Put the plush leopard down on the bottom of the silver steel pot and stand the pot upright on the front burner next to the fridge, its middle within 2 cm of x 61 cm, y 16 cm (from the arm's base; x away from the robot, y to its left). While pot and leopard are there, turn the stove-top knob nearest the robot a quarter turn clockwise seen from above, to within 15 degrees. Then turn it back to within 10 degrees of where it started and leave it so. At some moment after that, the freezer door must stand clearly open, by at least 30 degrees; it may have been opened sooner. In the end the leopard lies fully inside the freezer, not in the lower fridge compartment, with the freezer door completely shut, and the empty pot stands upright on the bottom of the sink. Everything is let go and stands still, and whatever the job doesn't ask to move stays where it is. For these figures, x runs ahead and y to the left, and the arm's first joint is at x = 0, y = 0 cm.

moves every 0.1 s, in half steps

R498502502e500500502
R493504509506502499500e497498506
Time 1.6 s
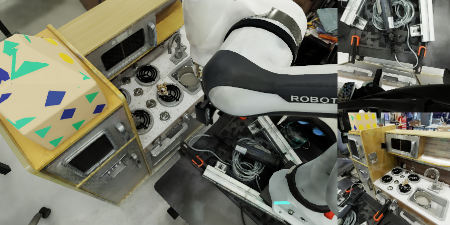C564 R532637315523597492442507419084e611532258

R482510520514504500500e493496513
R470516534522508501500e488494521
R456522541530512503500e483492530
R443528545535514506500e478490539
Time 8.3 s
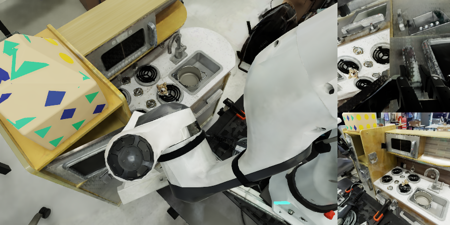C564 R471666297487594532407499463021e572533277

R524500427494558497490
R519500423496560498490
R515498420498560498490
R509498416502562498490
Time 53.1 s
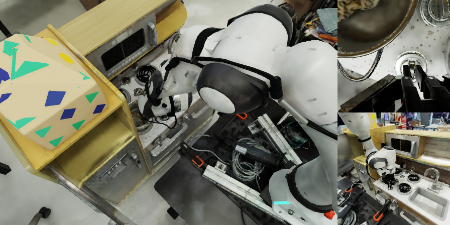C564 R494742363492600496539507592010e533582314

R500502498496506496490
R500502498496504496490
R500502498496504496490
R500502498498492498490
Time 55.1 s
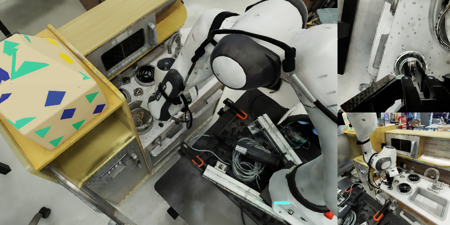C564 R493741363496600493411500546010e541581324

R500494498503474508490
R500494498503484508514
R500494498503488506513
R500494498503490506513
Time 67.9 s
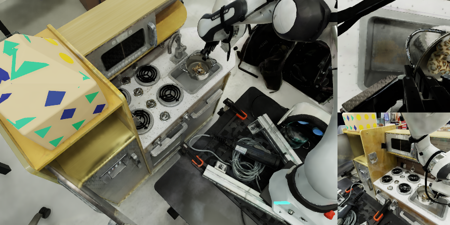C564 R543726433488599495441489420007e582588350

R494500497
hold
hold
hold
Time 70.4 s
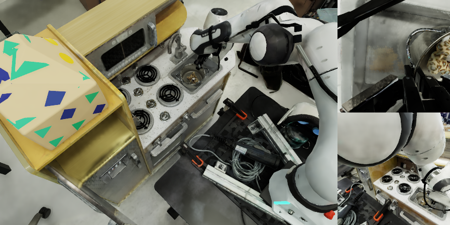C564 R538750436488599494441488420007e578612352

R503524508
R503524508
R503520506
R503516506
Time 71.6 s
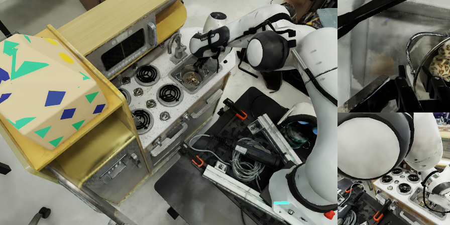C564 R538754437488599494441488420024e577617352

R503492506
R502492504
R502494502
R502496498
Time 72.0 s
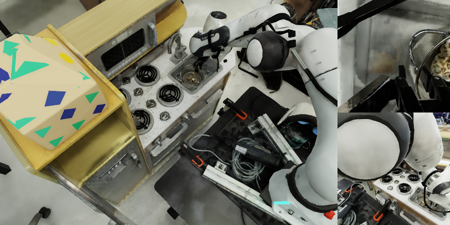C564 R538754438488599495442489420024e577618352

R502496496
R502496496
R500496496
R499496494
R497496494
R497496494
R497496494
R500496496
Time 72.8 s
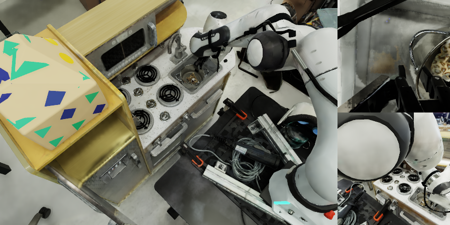C564 R538754438488599495442489420024e578618352

R502498496
R502498496
R502498496
hold
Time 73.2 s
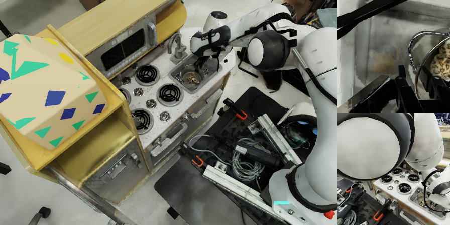C564 R538754437488599494442488420024e578617352

R500476498
R498454500
R498438496502506500500
R495430493502510498500
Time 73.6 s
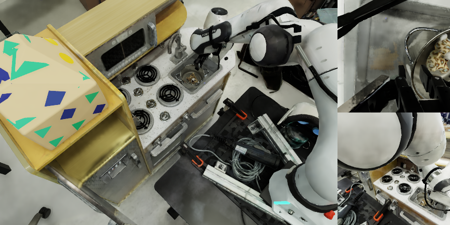C564 R538748437488599494442488420024e578612352

R492440483502526496500
R487456475501540492500
R482474468503550490537
R480488464505554487538
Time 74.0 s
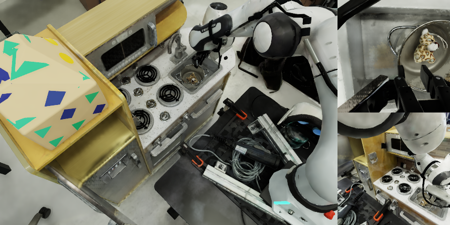C564 R536741435489599494431488428026e577603352

R478496466504556485535
R480498470506556485527
R486496483507544489519
R489496489507538491510
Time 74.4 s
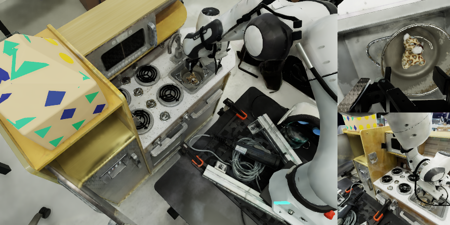C564 R533741428495600496415494448061e569598349

R491494495507536493500
R492496497507534493500
R490496497507530493500
R486496498507530493500
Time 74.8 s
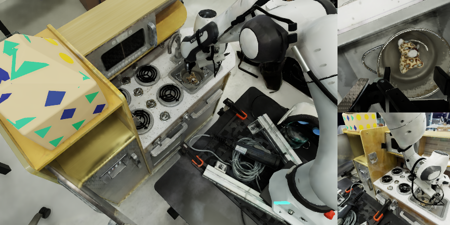C564 R532741425498600497408497461062e565596347

R484496498507530493500
R484496500507526495500
R487496506508520497500
R491498509508514499500
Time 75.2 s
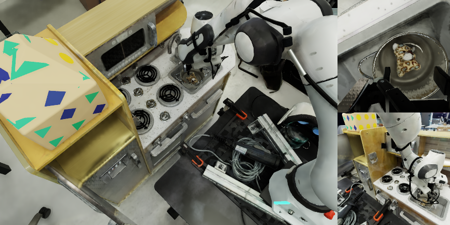C564 R531741423500600497405499470062e562596345

R493498513506510499500
R496498515506506499500
R494498515506506499500
R491498513506506499500
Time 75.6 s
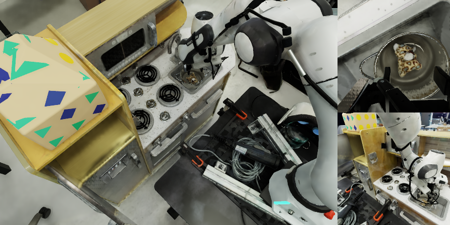C564 R531741423500600498404499472062e562595345

R489498513506504499500
R491500509
R495500507
R498502504
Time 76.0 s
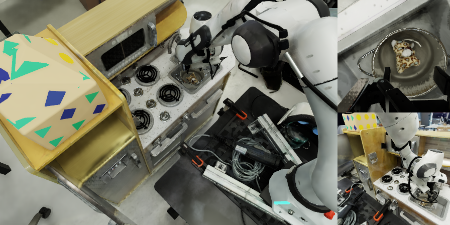C564 R530740424500600500404500473062e560595344

R500504504
R502504504
R500504502
R498504502
R498504502
R498504502
R498504502
R498504502
R498504502
R500514500500492500500
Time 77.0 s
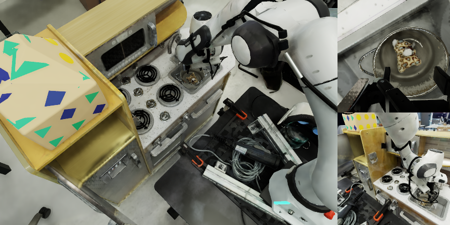C564 R530740425500600500404500473062e560596344

R502524496500484500500
R503540494500474502500
R503552494500468502500
R502562496500472502500
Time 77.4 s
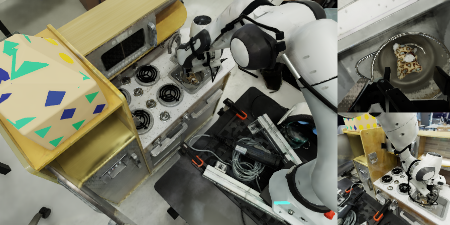C564 R531746423501600500406500465062e560599345

R502566500500480502500
R498566504500486502500
R497564508500490502500
R495546509502492502487
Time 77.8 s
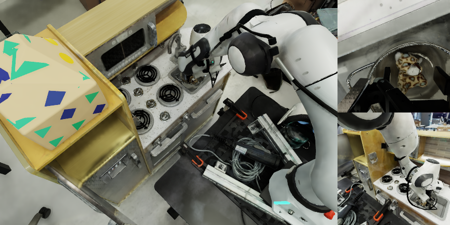C564 R531755422501600499408500461061e561607346

R493530511502492502487
R493516509502492502480
R493506507500494502489
R494506505500494502489
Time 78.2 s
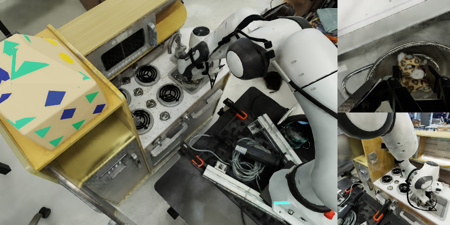C564 R531758423500600500408500461040e561610346

R496510500500494500500
R498510500498494500500
R498508500500494500500
R498504500500494500500
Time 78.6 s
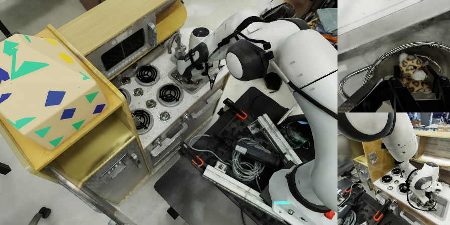C564 R530759423500600500408500460038e561611346

R500502500500494500500
R500500500500494500500
R500500500500494500500
hold
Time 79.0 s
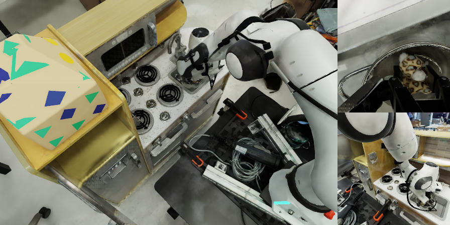C564 R530759423501600500409501459038e561612346

hold
hold
R500500502498498502461
R500500500498500500461
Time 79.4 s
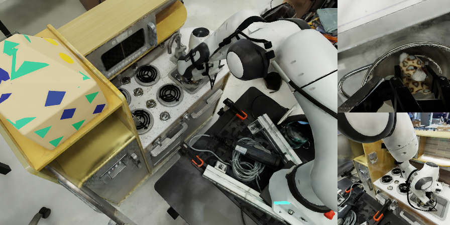C564 R530759423500600500409500458031e562612346

R500500500500500500464
R500500498500500500473
R500500498500500500473
R500500498500500500473
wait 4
R500470498
R500440498
R500402498
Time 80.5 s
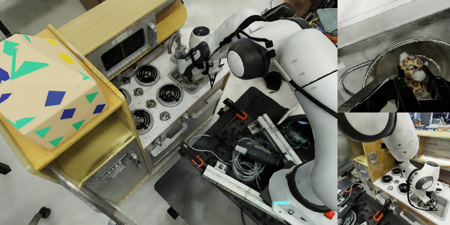C564 R530757424499600501409500458027e562610347

R503372494
R506366485
R509370477
R512408468494500497490
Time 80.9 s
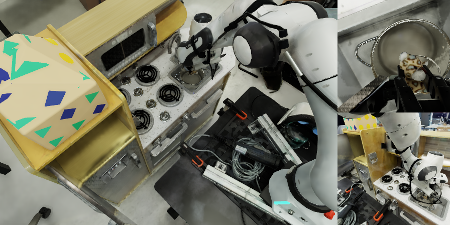C564 R528741427498600503409499458026e562598346

R514442466493500495490
R514470466493500495490
R513484470495500494490
R511488475496500496490
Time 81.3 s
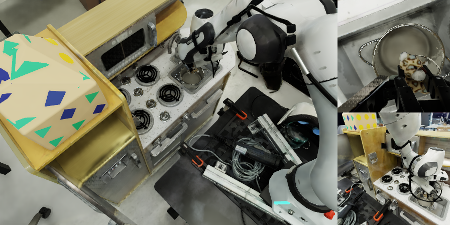C564 R529738425499600501409499458026e563593345

R510484481
R509482487
R505484491
R506488495
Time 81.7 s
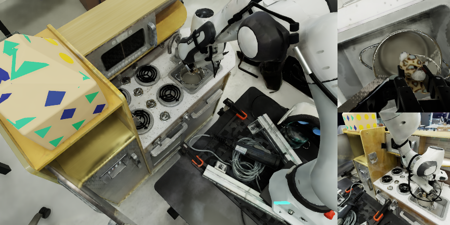C564 R530736423499600500409499458026e563591344

R504496498
hold
R500504502
R498506504
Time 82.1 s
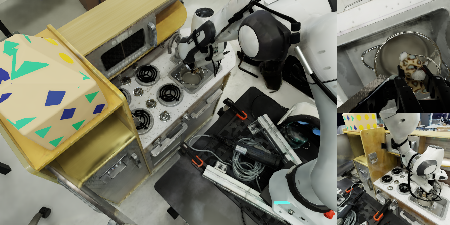C564 R531735423500600500409500458026e562589344

R498504504
R496504504
R496504504
R496504504
R496504504
R496504504
R488484479498512502490
R477462454496522502490
R463434420493534505490
R457406392491542505490
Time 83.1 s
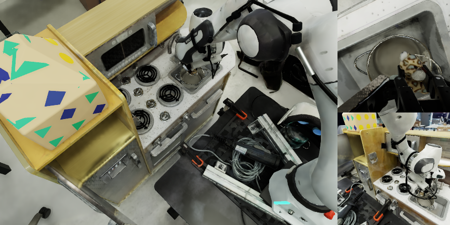C564 R526732418498600498406498467026e561586342

R457386372489546507490
R476406398491534505490
R484404393491536505490
R485404387489540505490
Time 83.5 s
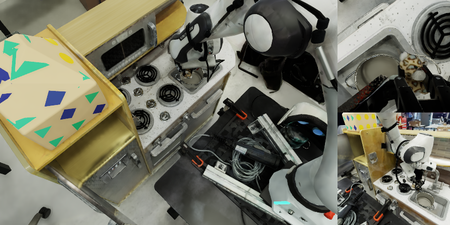C564 R519720405494600495401494486026e559572334

R478396374489546505490
R473394368489544507490
R471394366489542507490
R478406376491536505490
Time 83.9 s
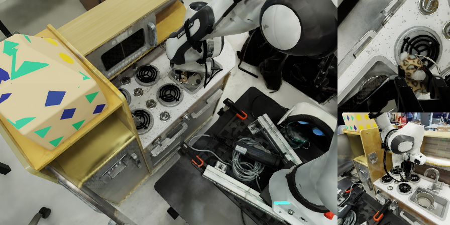C564 R513707389490599491401491507026e560560324

R485420385493532505490
R490432392494528503490
R490442394496526502490
R490448396498522502490
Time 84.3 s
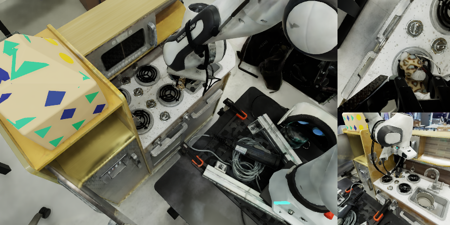C564 R510699375488599489403491521026e562550315

R488452399502520502490
R490458398504518502490
R492462398506516501490
R494466398506514501490
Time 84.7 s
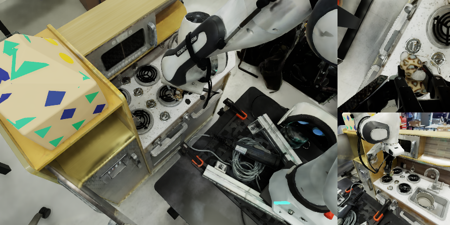C564 R507695361489599489404492528025e563545307

R494470398506514501490
R495472400508512501490
R493474400508510501490
R489476403510508501490
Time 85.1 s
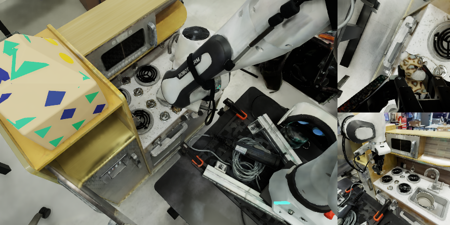C564 R505694346489599491406493533025e564541299

R485476405510506501490
R479476408512504503490
R473476408512504503490
R468476411513502505490
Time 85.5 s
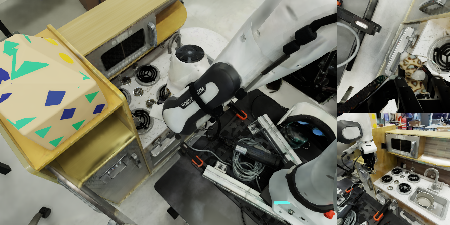C564 R501693332490599496407492535025e565539293

R464478414513502507490
R459478420513500509490
R455478425515500508490
R452480429515500510490
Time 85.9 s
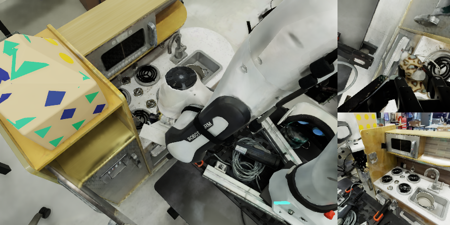C564 R494691319488599501407489534025e564538287

R448480429513500511490
R440482432514498513490
R435484439514498513490
R424490452516498516490
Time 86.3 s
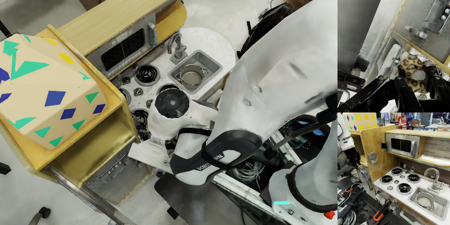C564 R487690309485599507407484532025e562538281

R413494464516498518490
R401502483518498520490
R393506498521498522490
R389510517521498522490
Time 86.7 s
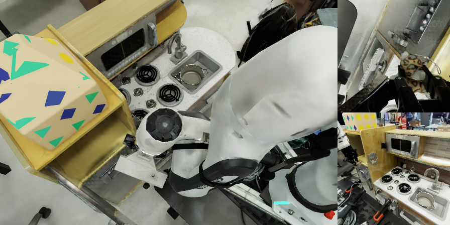C564 R474688304475596515409472530025e556541274

R388512527521496522490
R389514535521496524490
R390514539521496524490
R392514539519498524490
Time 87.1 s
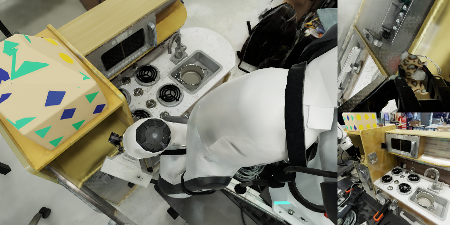C564 R459689308465591523412460525025e547547267

R391514537519498524490
R418512525514498519490
R424514523514498517490
R432512518512498515490
